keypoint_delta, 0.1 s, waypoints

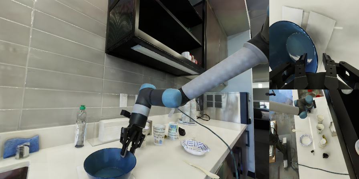R -16 220 451, -28 92 -27, 66 39 65, 36. Camera 288, 0 -8 100, 100 -5 0

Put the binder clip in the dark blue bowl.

R530470520487493487513507513
